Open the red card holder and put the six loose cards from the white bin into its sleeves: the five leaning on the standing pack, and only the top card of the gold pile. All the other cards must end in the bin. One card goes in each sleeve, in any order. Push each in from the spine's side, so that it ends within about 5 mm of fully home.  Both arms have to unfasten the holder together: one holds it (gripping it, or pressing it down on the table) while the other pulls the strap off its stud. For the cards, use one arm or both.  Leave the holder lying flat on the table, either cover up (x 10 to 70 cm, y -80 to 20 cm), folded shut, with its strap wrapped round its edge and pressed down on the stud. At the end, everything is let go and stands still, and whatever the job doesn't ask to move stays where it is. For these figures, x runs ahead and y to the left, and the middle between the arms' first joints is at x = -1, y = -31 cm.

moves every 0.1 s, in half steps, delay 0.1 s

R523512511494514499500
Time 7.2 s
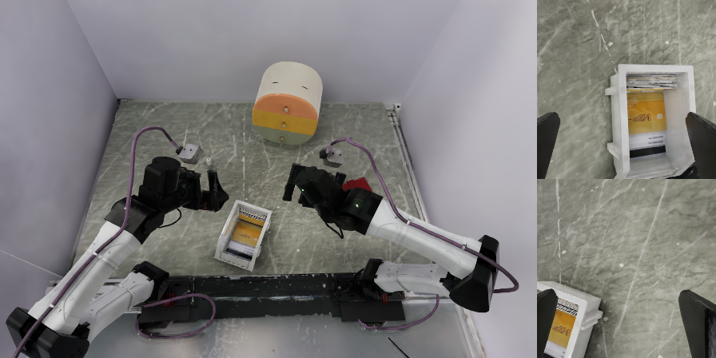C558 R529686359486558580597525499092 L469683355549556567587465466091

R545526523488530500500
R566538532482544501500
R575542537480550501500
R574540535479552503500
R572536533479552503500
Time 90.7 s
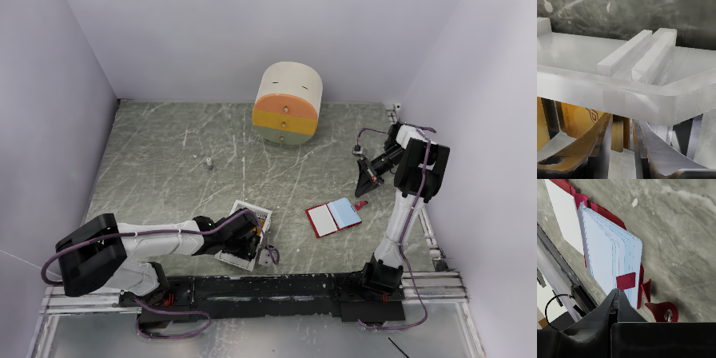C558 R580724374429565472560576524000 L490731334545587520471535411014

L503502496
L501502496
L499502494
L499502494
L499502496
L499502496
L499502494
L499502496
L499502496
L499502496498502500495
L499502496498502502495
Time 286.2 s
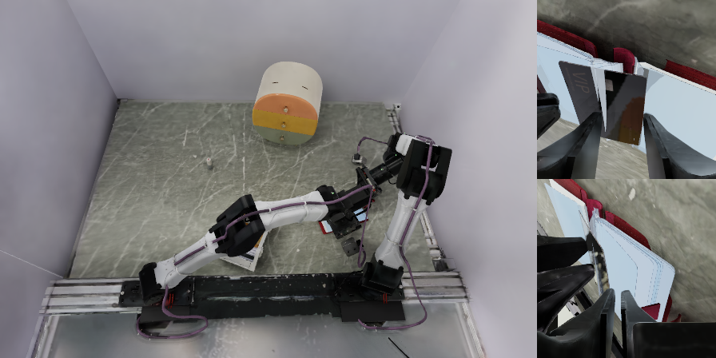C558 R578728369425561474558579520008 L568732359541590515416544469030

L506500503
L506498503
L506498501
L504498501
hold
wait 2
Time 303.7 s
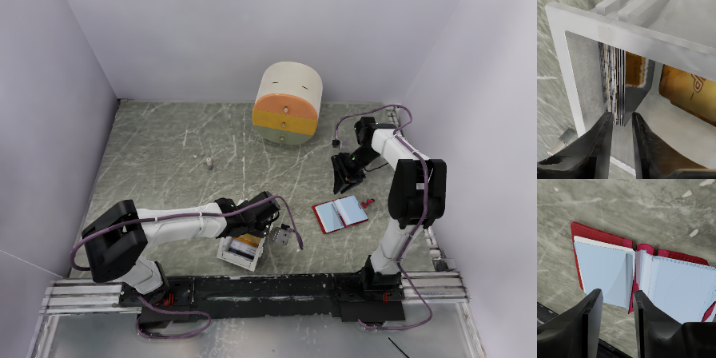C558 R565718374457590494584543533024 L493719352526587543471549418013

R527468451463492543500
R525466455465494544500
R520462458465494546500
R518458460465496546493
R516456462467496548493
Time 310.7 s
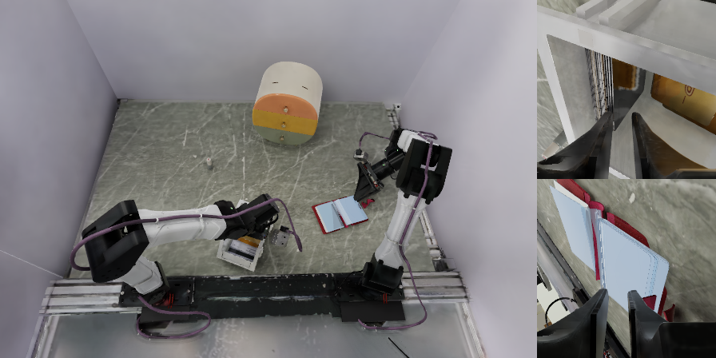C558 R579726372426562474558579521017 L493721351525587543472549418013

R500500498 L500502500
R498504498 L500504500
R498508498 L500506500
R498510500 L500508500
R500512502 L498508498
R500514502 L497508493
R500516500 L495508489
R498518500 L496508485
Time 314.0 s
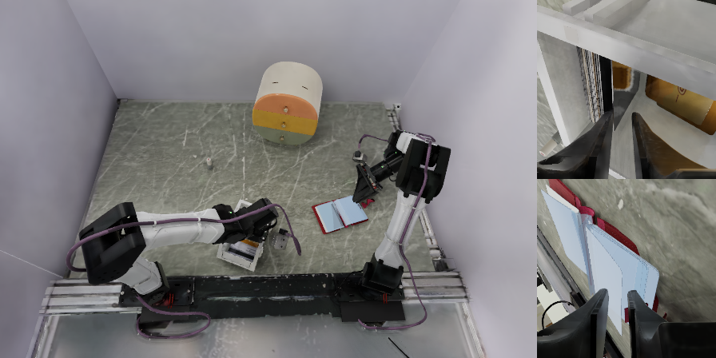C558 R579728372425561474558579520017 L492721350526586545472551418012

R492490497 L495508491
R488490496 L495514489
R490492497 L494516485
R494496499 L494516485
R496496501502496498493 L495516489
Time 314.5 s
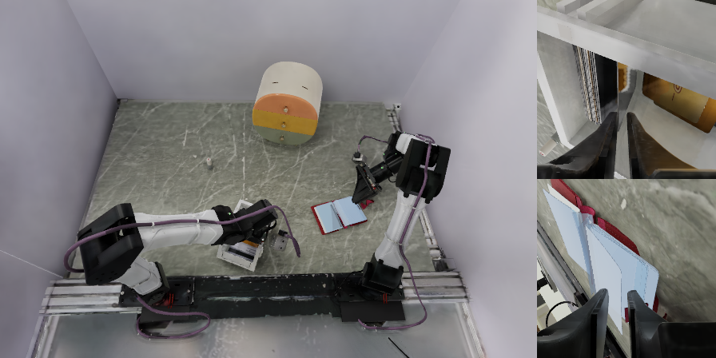C558 R578728371424560474557580518017 L492721348526586544472551419006

R497498504503496496493 L495514495
R499500504503496496493 L498512500
R501500504 L498510502
L498510502
L498510502
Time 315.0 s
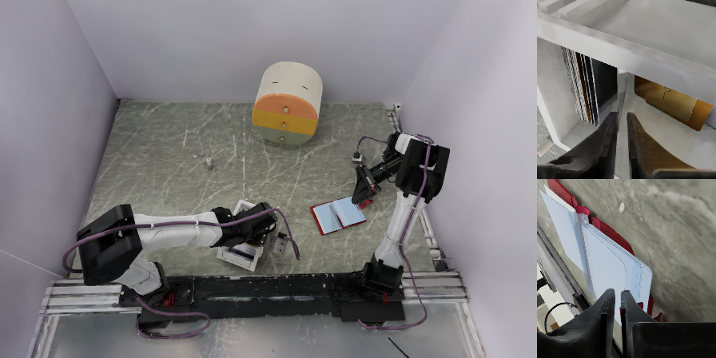C558 R578729371424560474557580519007 L492722347526586544471550418006

L498510502
L498510502
L497510504
L499510504
L499510504
L502510502
L501508504
L501508504
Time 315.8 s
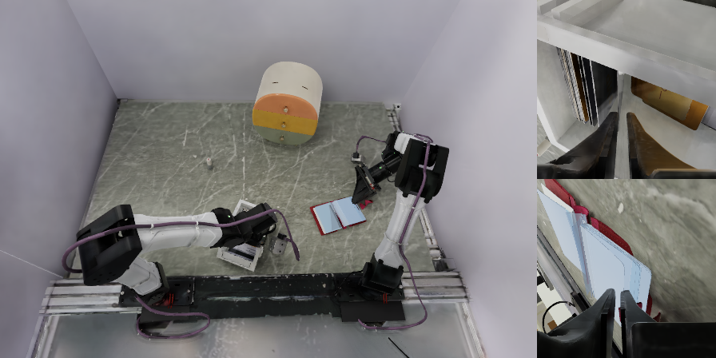C558 R578729371426561473558579520007 L491722346525587543471549418006

L503506507
L506498513506498499500
L513482522511496495500
L515474522513496494500
L515476522511496494500
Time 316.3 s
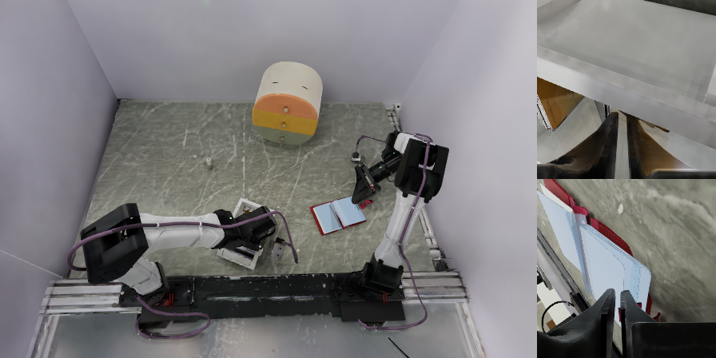C558 R578729371426562473558579520007 L490726344523589539469545416006

L515476520511498494500
L516478516509498493500
L512482514507498493500
L509486509505500495500
L503492505
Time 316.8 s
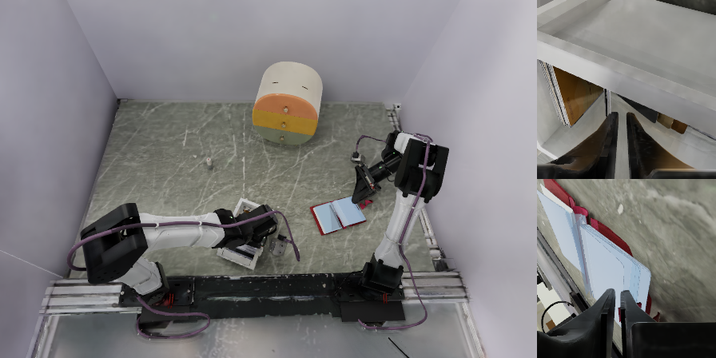C558 R578729371426562473558579520007 L491724346524587543471549418005

L502494500
L500496500
L500496500
L500496500
L500496500
hold
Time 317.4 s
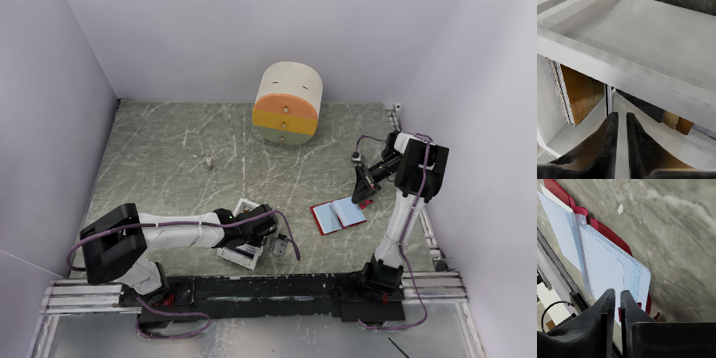C558 R578729371426562473558579520007 L492724347525586544472550418005

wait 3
R498494500 L500502502
R496492499 L501502504
R496488499502500502508 L503502508
R496486499502502502508 L505502509
R496482497502502502511 L508502513
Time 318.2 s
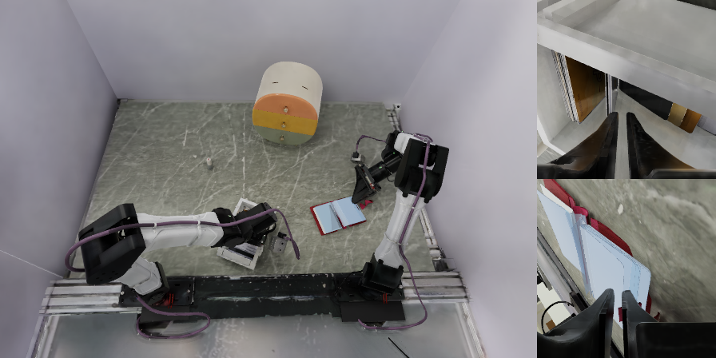C558 R578729371425561473558579520014 L491723348525586544473550418005

R498484500502500500505 L510504516
R498484500 L510508514
R500486500 L510512512
R500486500 L510516512495502503500
R500486500 L508518511495502505500
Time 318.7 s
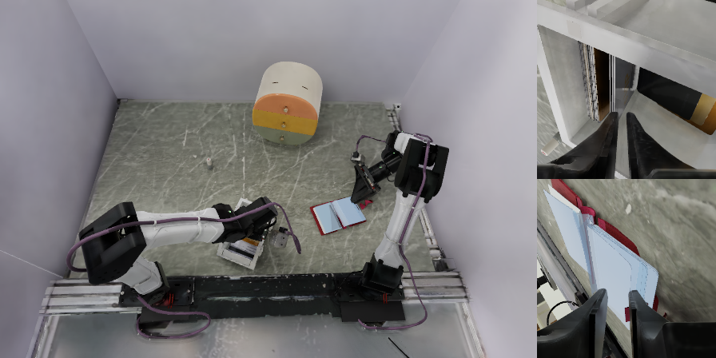C558 R577728371425560473557580519018 L493721351526585546473552419005

R500486500 L507516507495502503500
R500486500 L506518501495504503500
R500488500 L505516495495504503500
R500492498 L503516494495504503500
R499498496 L503518494495502503500
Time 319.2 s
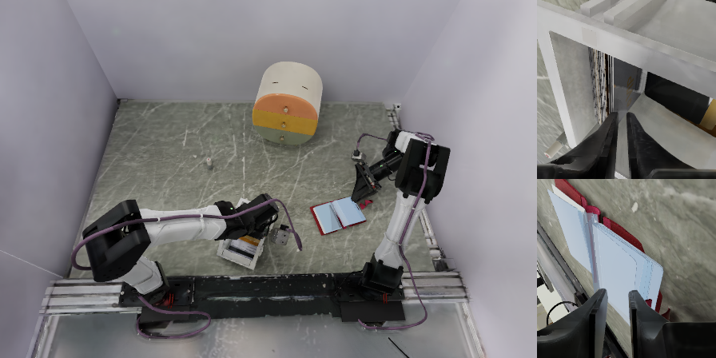C558 R578726372425561474558579521018 L493721353526585546473552419005

R499502496 L503518494495502503500
R499502496 L503516496
R499502496 L503510496
R499502496 L502504498
R501502496
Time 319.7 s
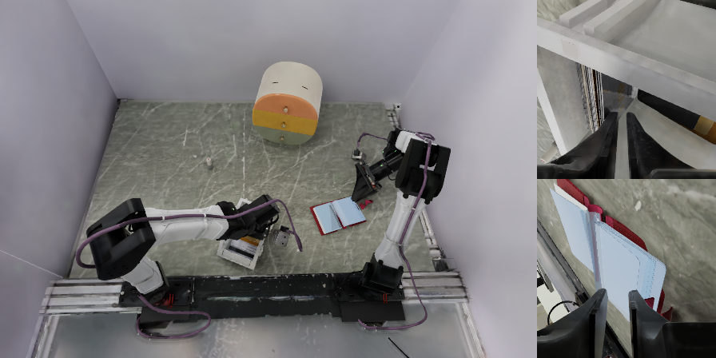C558 R578726372425561474558579521018 L493724352525586544472550418005

R501502496
hold
R500502498
R500504498
R500504498
R500504498 L502500502
R500506498 L501500504
R500506498 L503500505
R500506498 L501500504
R500506500
R498506498 L498500500
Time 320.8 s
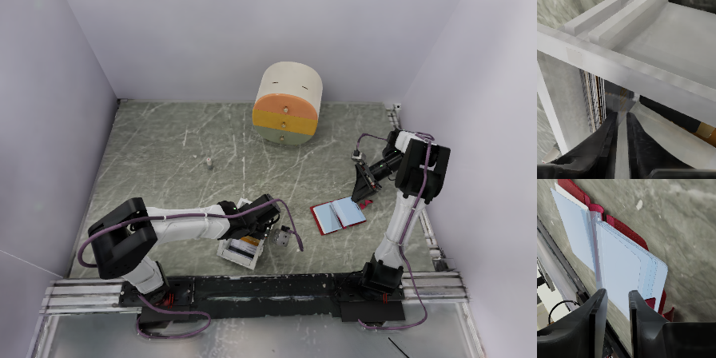C558 R577726371425561474557579520018 L494724353525586544471550418005

R496506499 L496500497
R492504499 L497500495
R490504501 L495500493
R490504501 L495500491
R491502505 L493500491
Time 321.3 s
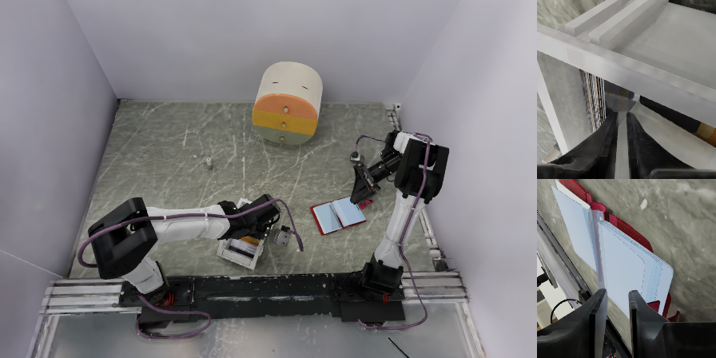C558 R576727369425560472557580519018 L494724353525586544471550418005

R495500507506502499500 L491500491
R496498512507502497500 L491500493
R498498512508502499500 L491500493
R498498512508502499500 L491500493
R498498512508502499500 L491500493
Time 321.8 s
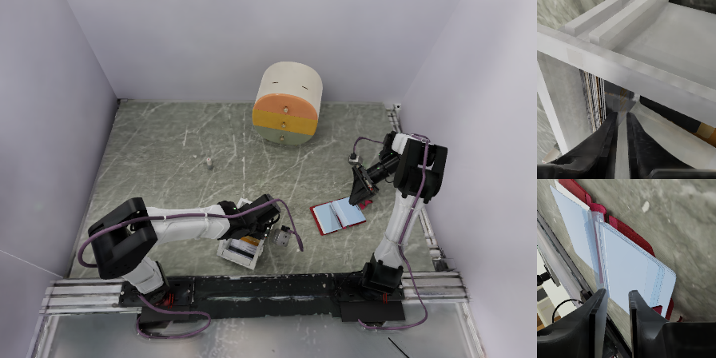C558 R575727369425560471557580518018 L494724353525586544471550418005

R498498512508502499500 L491500493
R498496512508502499500 L491500493
R499496510506502499500 L491500495
R499496506 L493502495
R497498504 L494502497
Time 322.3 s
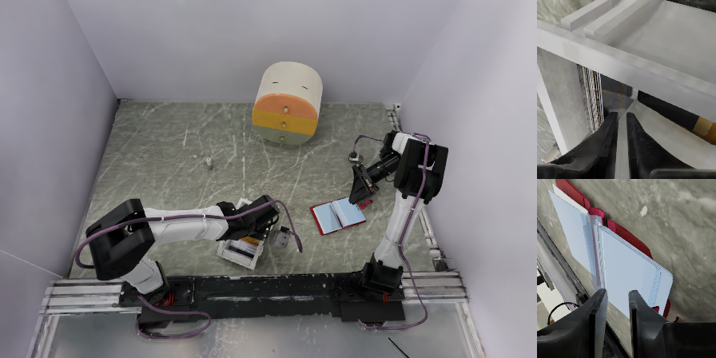C558 R576727370426562473558579521018 L493723352526586544472550418005

L496504497
hold
hold
R502500500 L497494495500500502507
R506500501 L495488491500500502507
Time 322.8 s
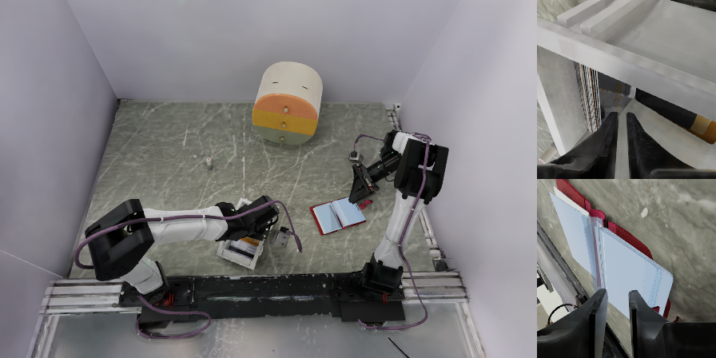C558 R575727370426562474558579521018 L493723351526586544472550418007

R510502501 L495482493500500502510
R514502504 L496476497500500500505
R512502504 L498480502
R510502503 L503484508
R510502501 L508486517
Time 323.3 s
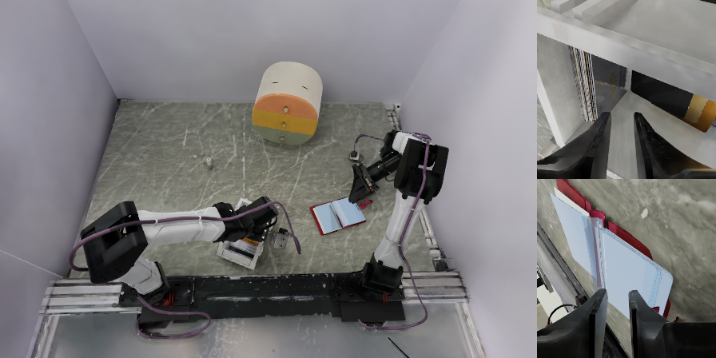C558 R575727371426562474558579521018 L492722350525587543471549418016

R510502501 L509488520
R510502501 L514490518
R510502501 L514492518
R508502499 L512492518
R507506495 L512492518
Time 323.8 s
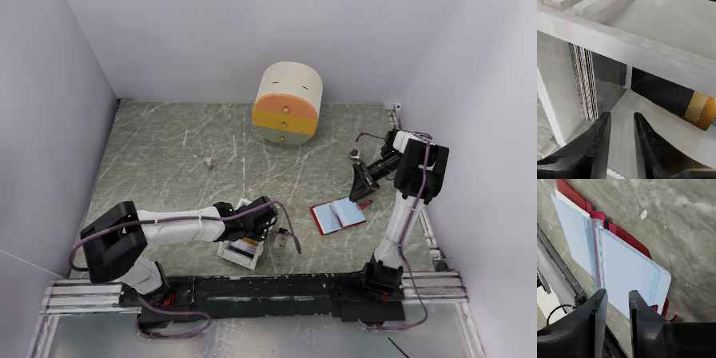C558 R576726372426562475558578522018 L492722350525587543471549418016

R503508492 L512492518
R501508494 L514492518
R501504496 L514492518
L512494514
L507500507
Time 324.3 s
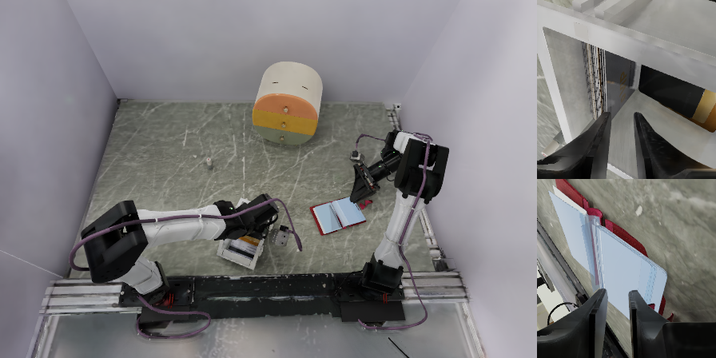C558 R576727371425561474557579520018 L493720352525586544473550418016

hold
hold
hold
hold
hold
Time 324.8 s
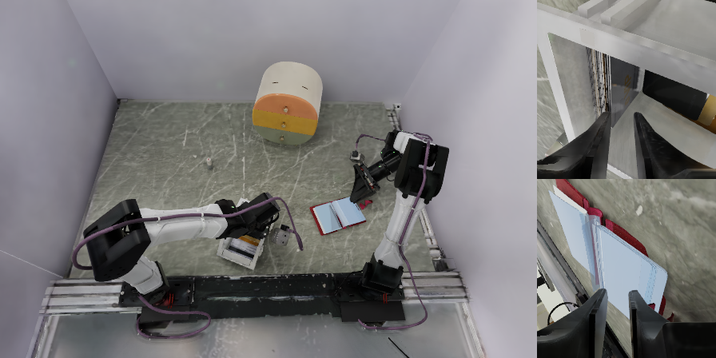C558 R577727371425561473557579520018 L493721352525586544471550418016

R506500503 L502500502
R508500503 L503500505
R511500506 L501502504
R514500504 L502502502
R510508501 L502502502
R506512499
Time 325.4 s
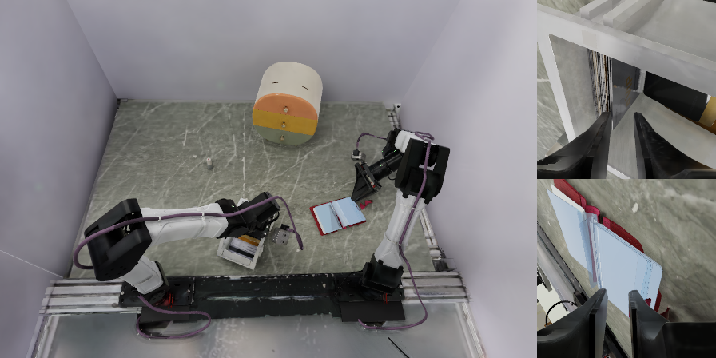C558 R578727372426562474558579521018 L493721352525587543472549418016

R502516498
R502518498
R502516500
R502514500
R502512500
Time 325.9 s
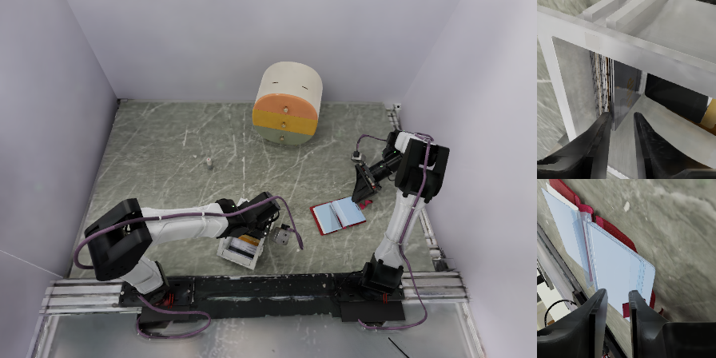C558 R578728371426561473558579520018 L494721353525586544472550418016

R502510502
R502510502 L498502498
R502510502 L498502498
R502510502 L498504498
R502508502 L498502498
R502506500 L498502498
L498502498
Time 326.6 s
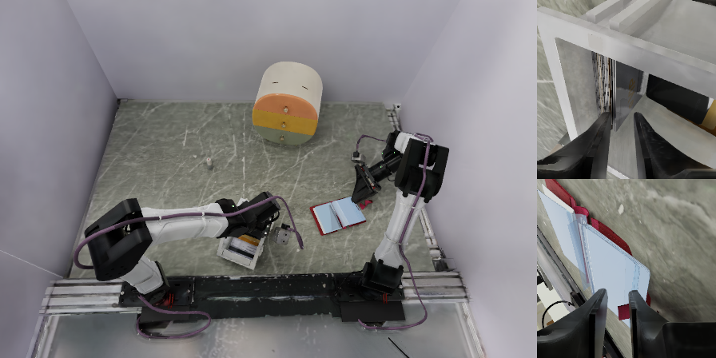C558 R578729372426561473558579520018 L494721353526586544472550418016

hold
L498502498
R499500496 L498502498
hold
hold
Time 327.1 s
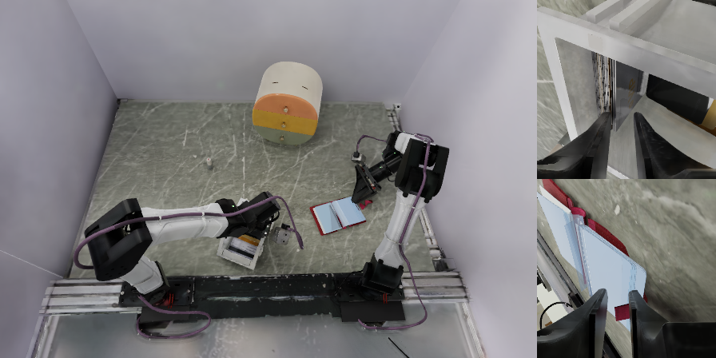C558 R579730372426561473558579521018 L494721353526586544472550418016

L498502498
hold
R498500500 L498502498
R498502500 L496502497
R498504500 L497502495
R498506502 L497502495
R498504502 L497504495
R498504502 L495504495
R498504502 L496504497
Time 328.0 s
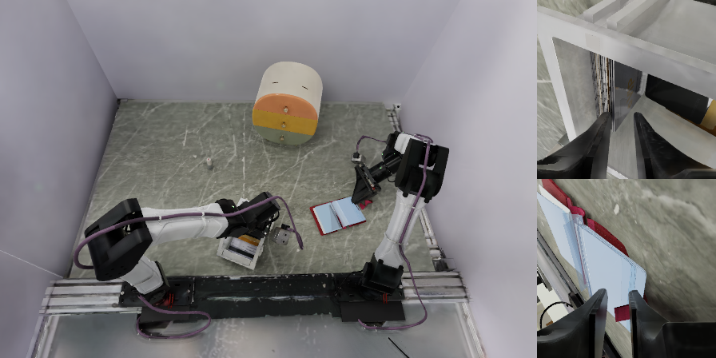C558 R578730371426561473558579520018 L494721353525586544472550418016

R498504502 L496504497
R498504502 L496502497
R498504502 L496502497
R500504502 L496502497
R500504502 L496502497
R500504502 L496502497
R500504502 L496502497
L496502497
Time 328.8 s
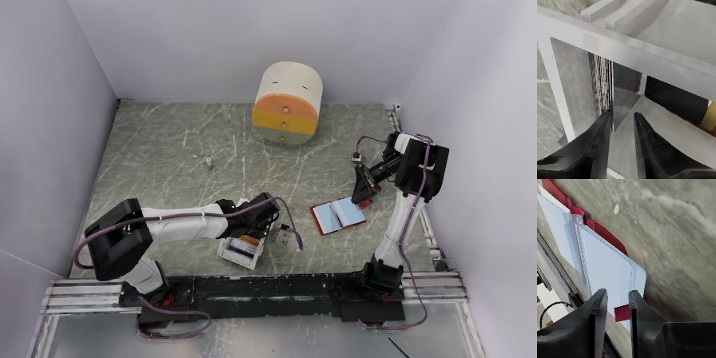C558 R578730371426561473558579520018 L494721353525586544472550418016

L496502497
L496502497
L496502497
L496502497
L496502497
L497502495
L498500498
L498496502
L499494504
L499490504
L502490500
L500490500
L500490498
L501492496
L501492496
L502492498
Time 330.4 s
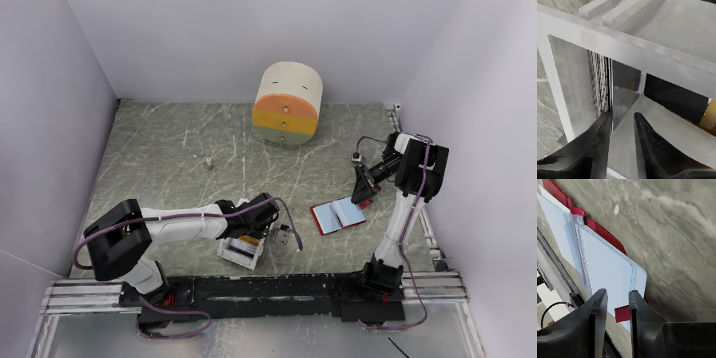C558 R578730371425561473558579520018 L493721353525586544472550418016

L500492500
L500492500
L500492500
L502492498
L504492501
L506492501
L508492503
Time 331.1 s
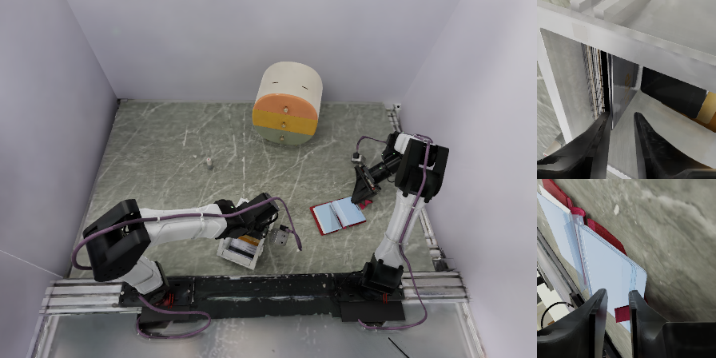C558 R578730371425561473558579520018 L492721352524587543471549418016

L509492505
L509492505
L511492508
L511492508
L511492508
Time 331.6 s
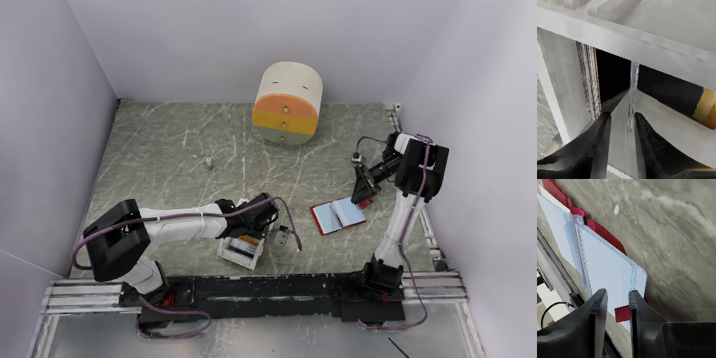C558 R578730371425561473558579520018 L492721352524587542471548417016

L509494507
L507496505
L505496505
L505496505
L503498505
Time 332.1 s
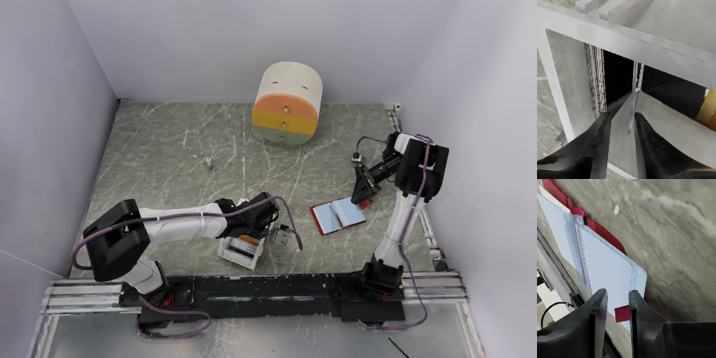C558 R578730371425561473558579520018 L493721352525587543471549417016

L501498504
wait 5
L500502500
L502502502
L501502504
L503502508
L503502508
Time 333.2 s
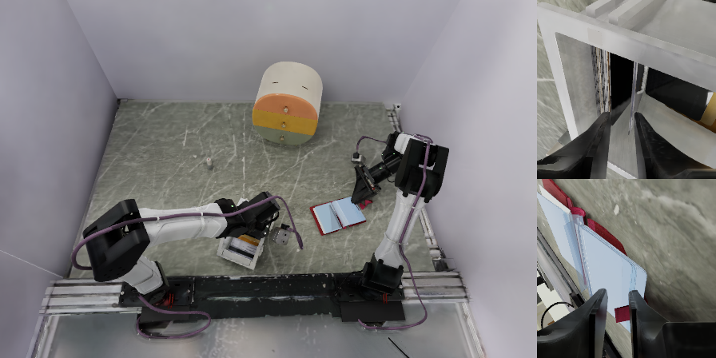C558 R578730371425561473558579520018 L494720352526586544472550418016

L503504510500500502495
L500506512499500504495
L498508512
L497510510
L493510505
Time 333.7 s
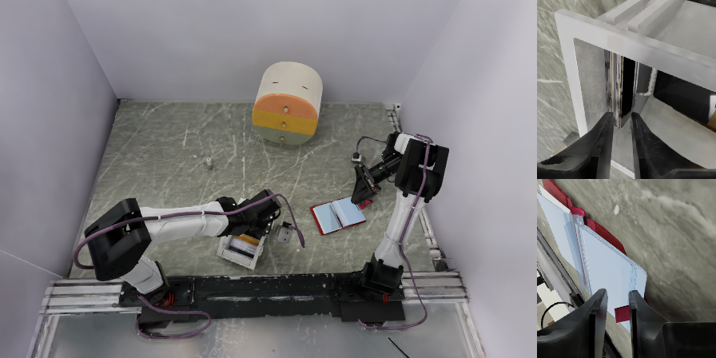C558 R578730371425561473558579520018 L495719354526586544473551418012

L493510503
L493510503
L493510503
L493510503
L496508501
L494508499
L496506497
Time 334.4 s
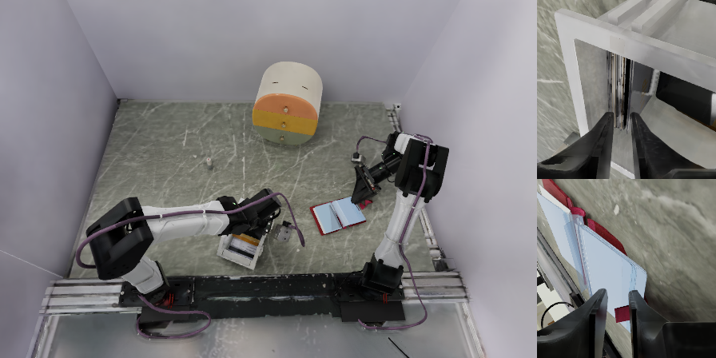C558 R578730371425561473558579520018 L494720355525586544472550418012

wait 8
L498500500
L500500502
hold
L501500504
L501500504
L501500504
L500498502
L500498500
L499498496
L499496494
L497496490
L498494488
L496494485
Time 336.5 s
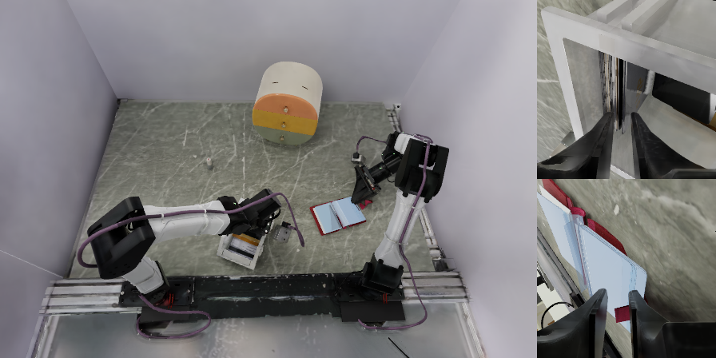C558 R578730371425561473558579520018 L494721354524587543471549418012

L494494487
L496494487
L496494487
L494496489
L494498489
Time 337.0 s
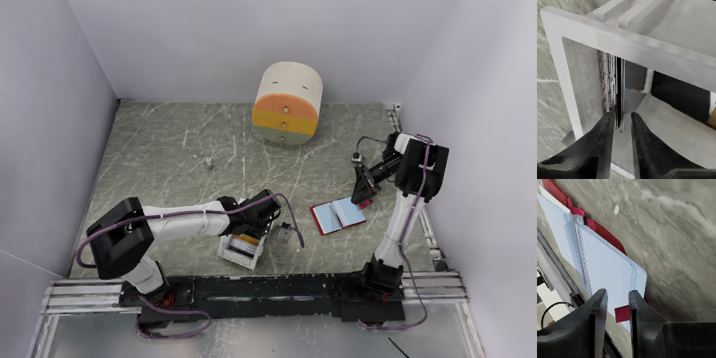C558 R578730371425561473558579520018 L494720354524587543470549418012

L493498491
L495498491
L497500495
hold
hold
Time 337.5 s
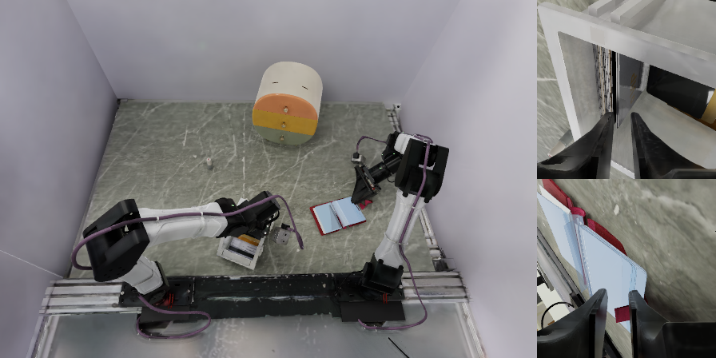C558 R578730371425561473558579520018 L494720352525587543472549418012

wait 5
L502500500
hold
L502502500
L502504500
L502506500
L502508500498500502500
L502510500
L500512498
L500512498
L500512498
L502512500
L502512500
L502512500
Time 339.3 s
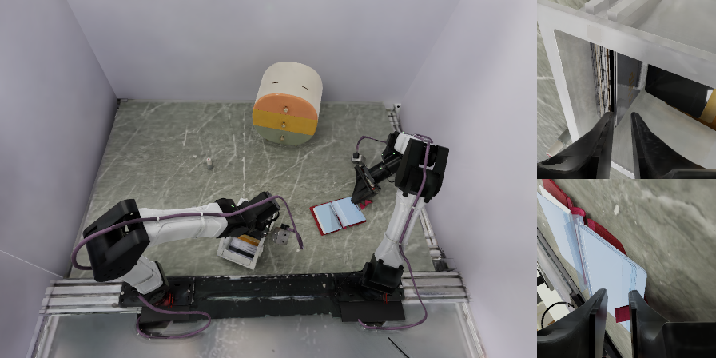C558 R578730371425561473558579520018 L493720352524587543472549418012

L502508500
L502504500
L504500501
L504500501
hold
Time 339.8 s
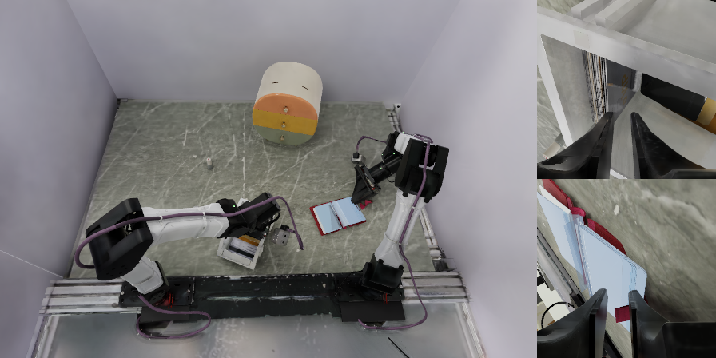C558 R578730371425561473558579520018 L493722352524587543471548417012

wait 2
L504496503
L505494505
L507490505502500498500
L509486507
L509484507
L509486505
L509486505
L509486505
L509486505
L509486505
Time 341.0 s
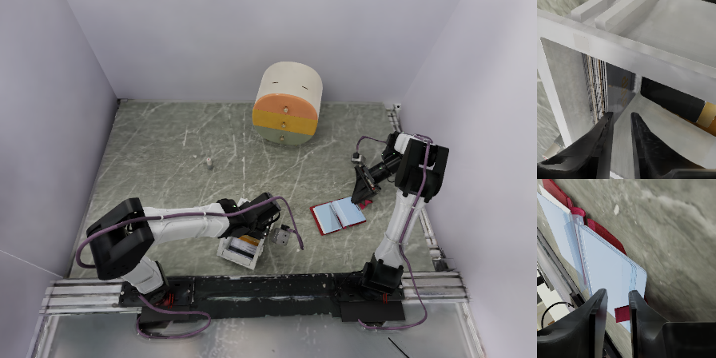C558 R578730371425561473558579520018 L493722352524587543471548417012

L507488505
L504492503
hold
L496502497
L496502497
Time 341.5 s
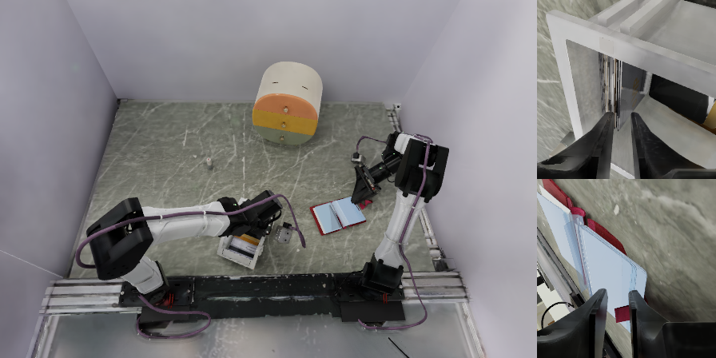C558 R578730371425561473558579520018 L495720353525586544472550418012

L496502497
L496502497
L496502497
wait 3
L498502500
L498504500
L498506500
L500508500500500502500
L500510500
L500512500497500504500
L498512500
L498510502
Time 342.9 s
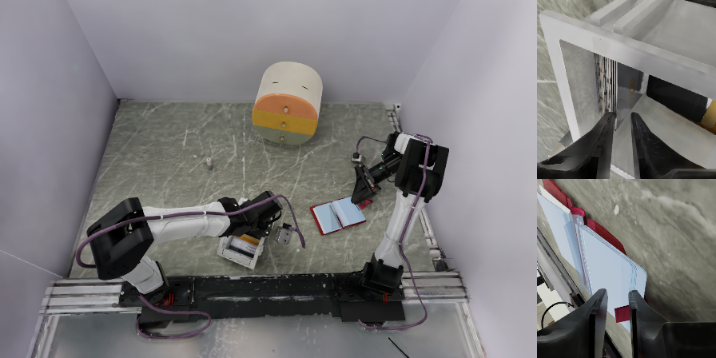C558 R578730371425561473558579520018 L494721353524587543471549417012

L500506502
L500506502
L500506502
L500504502
L500504500
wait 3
L502500502
L502498502500500498500
L502494500
L502492498
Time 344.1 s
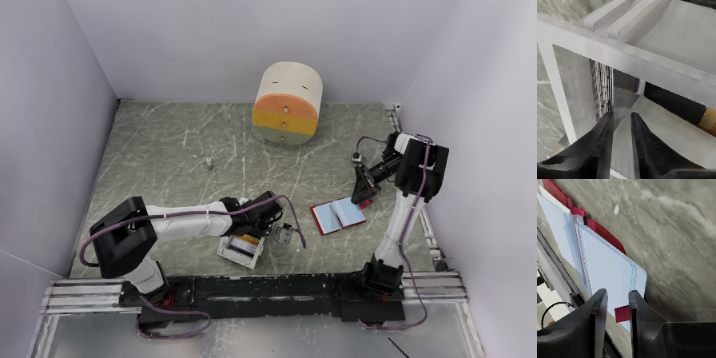C558 R578730371425561473558579520018 L494721353523587543471548417012

L502492502
L499492504503498496500
L499492504
L499492504
L499492504
L499492504
L500492502
L500492502
L500494502
L500494502
L500494502
L500494502
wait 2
L496504499
L496504499
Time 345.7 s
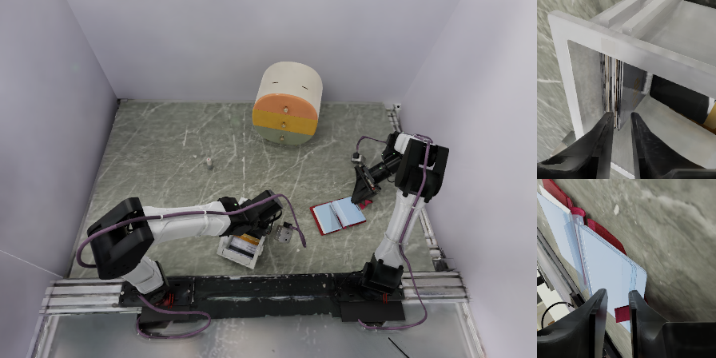C558 R578730371425561473558579520018 L495720353525586544472550418012

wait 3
L500504498
L500504498
L500506498
L502506498498500502500
L502508500
L504508501
L504508501
L502508500
L504506501
L502508500
L502506500
L504506501
L504504501
hold
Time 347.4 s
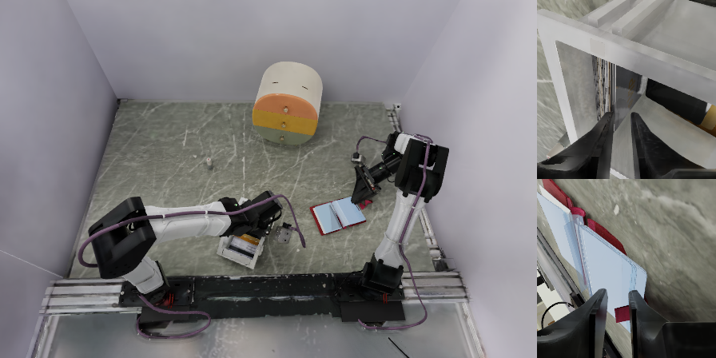C558 R578730371425561473558579520018 L494721353524587544472549417012

hold
hold
hold
hold
hold
hold
